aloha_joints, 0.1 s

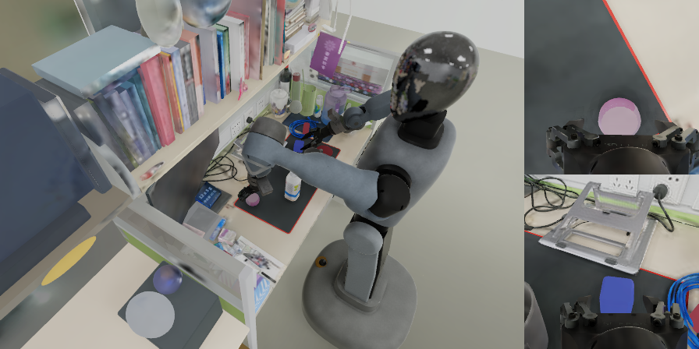R joints -59 13 -9 112 66 -12 9, 454 -280 41, 67 32 -67, 43 -90 0, 72. L joints 125 71 -55 -99 40 -19 14, 481 129 29, 19 -11 -97, 50 87 0, 99. Camera 7 793 1158, 35 -54 -76, -84 -54 0
[2.185, 1.231, -0.966, -1.733, 0.701, -0.331, 0.247, 0.96, -1.032, 0.219, -0.158, 1.962, 1.155, -0.203, 0.149, 0.70]

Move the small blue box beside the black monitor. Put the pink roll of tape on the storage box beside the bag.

[2.203, 1.237, -0.967, -1.719, 0.704, -0.323, 0.245, 0.95, -1.010, 0.262, -0.163, 1.936, 1.134, -0.226, 0.144, 0.69]
